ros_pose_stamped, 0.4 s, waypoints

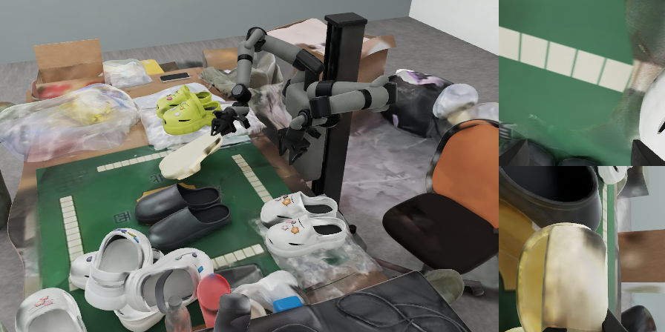R 431 102 161, 71 63 -32, 39 3 92, 10. L 241 338 172, 19 -15 -97, -25 95 -20, 49. Camera 798 1497 1013, -28 -78 -56, -94 34 0
right_pose: {position: {x: 0.4310, y: 0.1020, z: 0.1614}, orientation: {x: 0.419, y: 0.696, z: 0.557, w: 0.176}}
right_gripper: {position: 0.0105}
left_pose: {position: {x: 0.2407, y: 0.3382, z: 0.1722}, orientation: {x: -0.136, y: 0.983, z: -0.089, w: 0.085}}
left_gripper: {position: 0.0492}

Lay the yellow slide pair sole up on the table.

right_pose: {position: {x: 0.4210, y: 0.1178, z: 0.1211}, orientation: {x: 0.404, y: 0.711, z: 0.539, w: 0.202}}
right_gripper: {position: 0.0000}
left_pose: {position: {x: 0.2053, y: 0.3821, z: 0.1547}, orientation: {x: -0.106, y: 0.987, z: 0.062, w: 0.102}}
left_gripper: {position: 0.0501}
